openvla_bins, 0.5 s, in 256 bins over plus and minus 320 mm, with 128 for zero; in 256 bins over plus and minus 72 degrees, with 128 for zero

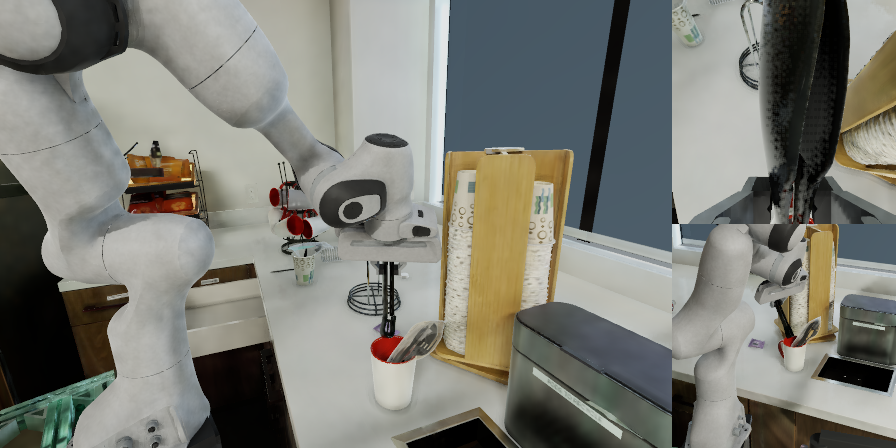R 110 94 684, 10 81 58, 98 1 -19, 22. Camera 506, -4 -97 -26

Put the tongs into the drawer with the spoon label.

112 116 126 116 123 127 55
